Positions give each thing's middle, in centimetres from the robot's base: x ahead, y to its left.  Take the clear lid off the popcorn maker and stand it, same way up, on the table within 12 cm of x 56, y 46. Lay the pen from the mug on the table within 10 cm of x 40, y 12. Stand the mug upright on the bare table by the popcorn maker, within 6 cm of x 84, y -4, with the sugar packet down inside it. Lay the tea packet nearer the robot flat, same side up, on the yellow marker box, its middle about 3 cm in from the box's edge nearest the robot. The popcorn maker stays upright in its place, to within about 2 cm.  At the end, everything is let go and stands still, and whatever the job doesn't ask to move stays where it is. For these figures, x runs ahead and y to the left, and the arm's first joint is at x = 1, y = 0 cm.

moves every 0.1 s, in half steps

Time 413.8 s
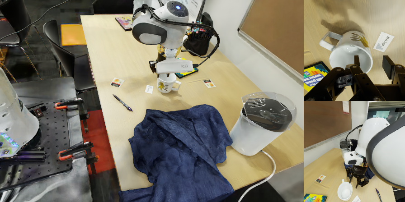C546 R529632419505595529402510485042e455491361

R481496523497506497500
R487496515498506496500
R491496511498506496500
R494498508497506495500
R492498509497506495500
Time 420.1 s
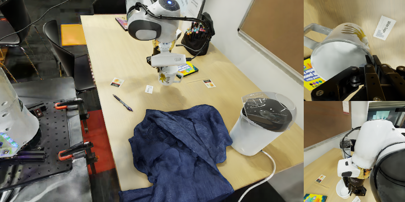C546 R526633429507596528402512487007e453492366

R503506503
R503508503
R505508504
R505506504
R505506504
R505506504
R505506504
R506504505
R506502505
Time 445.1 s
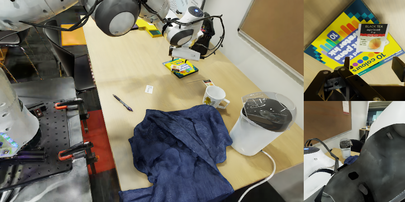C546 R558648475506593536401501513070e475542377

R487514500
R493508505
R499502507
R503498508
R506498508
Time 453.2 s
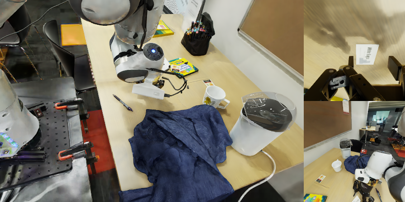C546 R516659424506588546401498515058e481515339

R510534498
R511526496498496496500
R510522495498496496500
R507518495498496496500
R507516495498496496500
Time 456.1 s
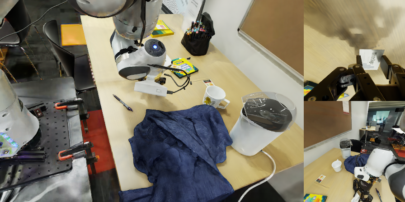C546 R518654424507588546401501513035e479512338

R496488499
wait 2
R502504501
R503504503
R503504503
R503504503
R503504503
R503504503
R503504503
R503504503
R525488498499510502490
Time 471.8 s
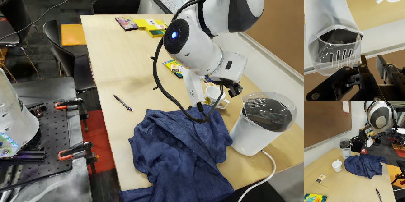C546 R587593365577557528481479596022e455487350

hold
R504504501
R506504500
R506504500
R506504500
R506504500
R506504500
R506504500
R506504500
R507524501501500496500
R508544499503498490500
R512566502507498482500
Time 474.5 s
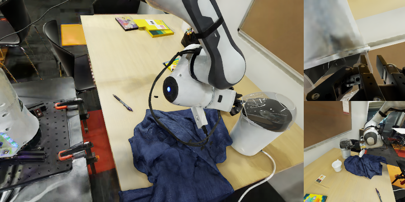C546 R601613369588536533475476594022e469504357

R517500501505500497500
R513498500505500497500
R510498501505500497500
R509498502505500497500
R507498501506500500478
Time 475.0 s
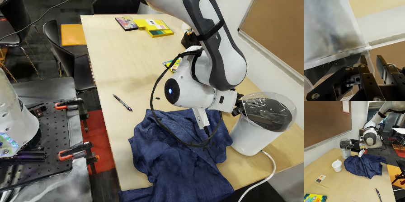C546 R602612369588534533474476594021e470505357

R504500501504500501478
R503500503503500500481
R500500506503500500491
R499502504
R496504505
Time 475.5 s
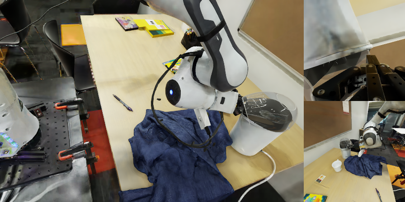C546 R603612369588533533474475593003e470505357

R496504505
R495504503
R495488503
R495470503
R495450503
R493432502
R493404502
R488384498
R487402494495498503498
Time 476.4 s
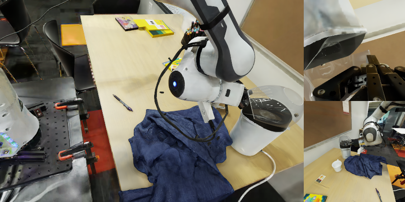C546 R605602370589532533475473593002e468501356

R484428494495498503498
R481460494495498503498
R478484495495498503498
R478492495495498503498
R483488496
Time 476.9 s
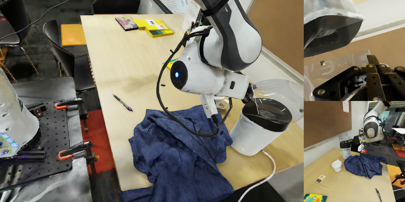C546 R604597370588533533475474593002e465498354

R488484498
R494484498
R497490497
R500498497
R503504497
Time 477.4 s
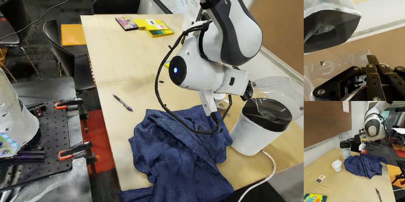C546 R602594370588534533475474593002e463495354

R504506498
R506504500
R506504500
R506504502
R506504502
R506504502
R506504500
R506502500
R506500500
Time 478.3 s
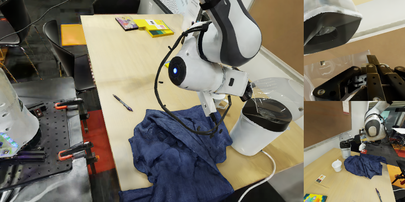C546 R602595369588534533475475593002e463496354

R507498501
R506498502
R506498502
hold
hold
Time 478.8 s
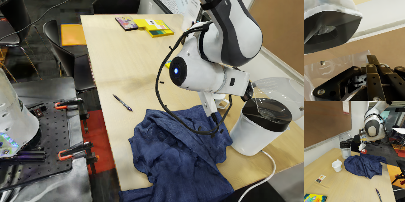C546 R602595370588534533474475593002e464496354

hold
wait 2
R478496520500490500498
R455494540499480502498
R451496542499478502498
R431494554499474504498
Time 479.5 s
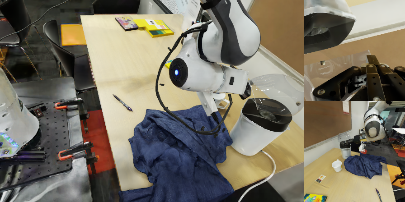C546 R601596374586534539468478592002e463496355

R417490561502470504498
R405486569503466505498
R416484555503474505498
R414488555505472507498
R410492560503470505498
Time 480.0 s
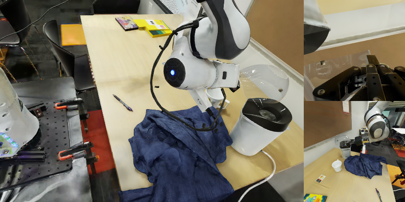C546 R590596384578535552452479585002e460492354

R402498569503466505498
R418496553503474505498
R416500555503472508498
R414504558502470507498
R406508564502466507498
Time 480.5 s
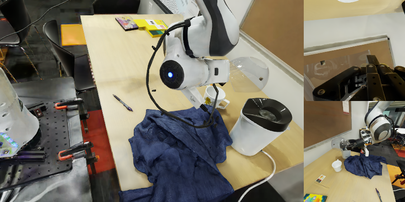C546 R579599395567537565438480576002e458490354

R420504550502474507498
R419508552502472507498
R416510555502470507498
R408514561502466507498
R422510549502474507498
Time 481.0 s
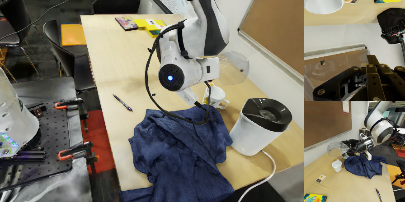C546 R568603405553538575425480563002e457490354

R422514552502474507498
R419516555502472507498
R413522562500466506498
R427520548500472506498
R429524550499472504498
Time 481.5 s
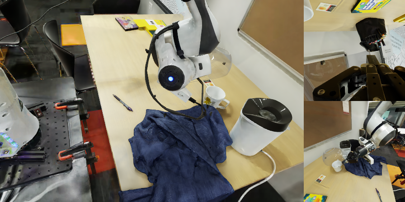C546 R557607414540539583416479550002e457490356

R426528553498470506498
R417532561498466506498
R432524549499472504498
R432526552499472504498
R431526554499470504498
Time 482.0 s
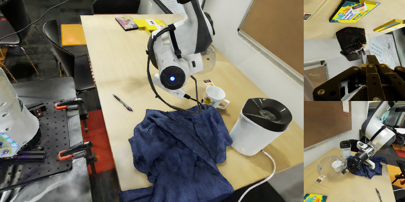C546 R546612424524541588409478536002e458492358

R425530560497466503498
R440524549497472503498
R442526553497470503498
R439528556499468502498
R431530562497464503498
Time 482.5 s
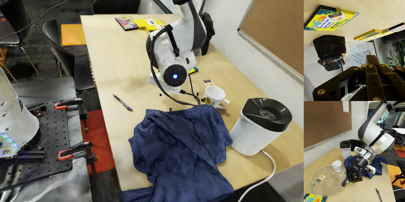C546 R534617433508543590404477519002e459495362

R444526550500472503498
R443528551499472504498
R439530553499470504498
R431532559497466503498
R444524550497472503498
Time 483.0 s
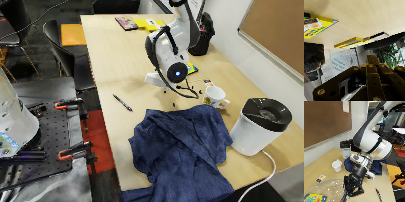C546 R525622442493543590403477504002e461499366

R442526553497470503498
R439528553497468503498
R432532558499464504498
R446526548499472504498
R443530549498472506498
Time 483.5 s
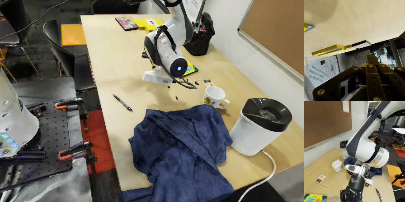C546 R513628452476545586404477485002e462504371

R440534549498470506498
R432536552498466506498
R445528543498472506498
R442532543496472507498
R438536542495470506498
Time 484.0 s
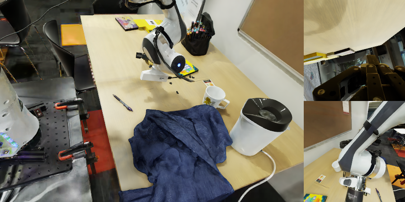C546 R502635460461546580408477468002e462510377

R431540547495468506498
R444532539496474507498
R444538539496474507498
R445538534496474507498
R447538531495474509498
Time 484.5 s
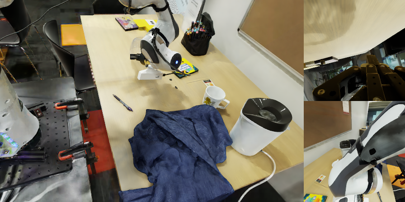C546 R491642467448546572415476454002e463517382

R460528526495480506498
R473530519495486506498
R484528513496490507498
R491526508496494507498
R492524506496494507498
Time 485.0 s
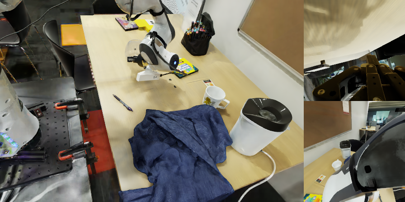C546 R487649470443547567418475448002e463524386

R493520505498496506498
R493516505498496506498
R493512505498496506498
R495512503498498506498
R495512503498498506498
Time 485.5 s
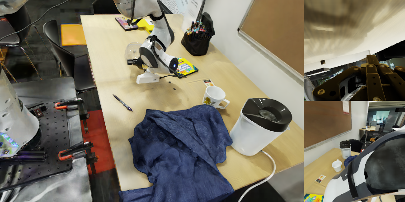C546 R487653470442547566419474447002e464528387

R495506503499498504498
R495502503
R496500502
R496500502
R494500500
R494500500
R496500499
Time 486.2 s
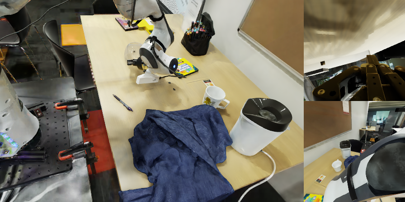C546 R486654470441547566420474447002e464529387

hold
hold
hold
R500498500499500502516
R500498500499500502516
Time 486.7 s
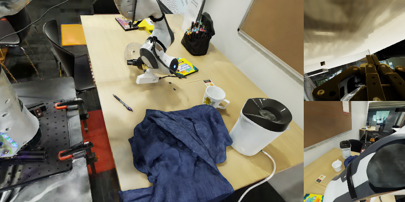C546 R486654470440546566420472447009e465529386

R500500500499500502515
R502498501500500500505
R516496485
R530492468
R544484451
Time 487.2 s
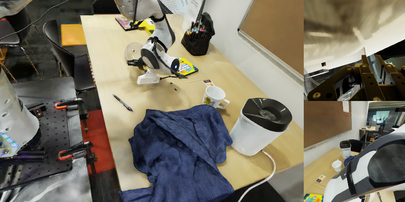C546 R488654468440547565420472447018e466529385

R555476439
R556446437502500501540
R553420438502500501540
R546384442500500500540
R542358444498500499540
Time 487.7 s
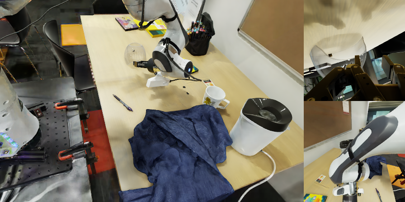C546 R500645458440545566420472447045e469525380

R522384458498500499540
R502420470498500499531
R484460481498500499521
R476486485499500502512
R476496488
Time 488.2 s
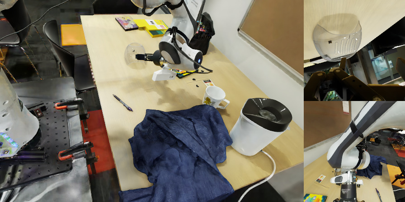C546 R504633455440546566420472447080e468518376

R479494490
R487490494
R494486498
R498488499
R503492500
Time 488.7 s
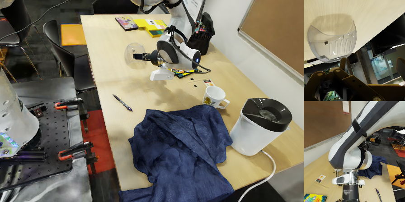C546 R501632454439546565421471447080e466516376

hold
R504504501
R503506503
R502506504
R503506505
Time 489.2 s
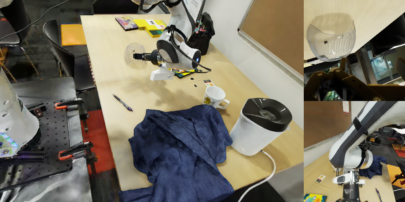C546 R501632453440546565421472446080e466515376

R503504505
R503504505
R503506503
R503506503
R503506503
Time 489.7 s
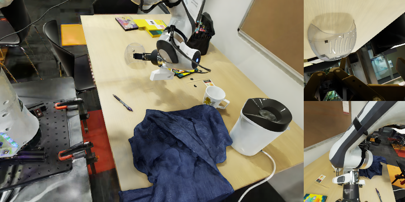C546 R501632453440546566420472447080e466515376

R503506503
R503504503
R503502503
R505500504
R505500504
R503500503
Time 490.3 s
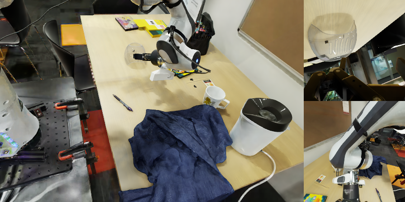C546 R501632454440546566420472447080e466515376

hold
hold
hold
hold
hold
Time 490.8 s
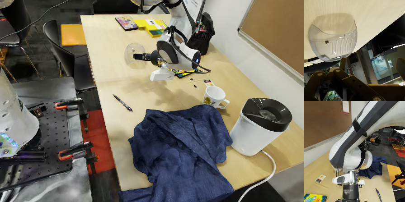C546 R501632454440546566420472447080e466515376

hold
hold
hold
hold
hold
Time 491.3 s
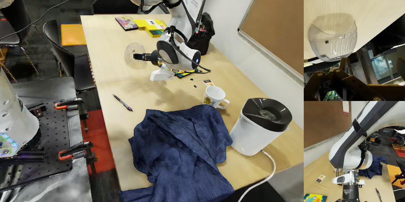C546 R501632454440546566420472447080e466515376

hold
hold
hold
hold
